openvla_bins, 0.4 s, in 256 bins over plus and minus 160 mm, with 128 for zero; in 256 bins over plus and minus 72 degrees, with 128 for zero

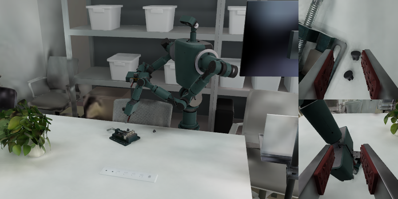R -104 -92 1968, -20 60 -78, -98 -7 19, 26. L -149 138 1924, -35 88 31, 27 -22 94, 28. Camera 870, 0 -94 -34

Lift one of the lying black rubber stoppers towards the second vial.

128 128 128 128 128 128 78 128 143 143 128 127 128 77
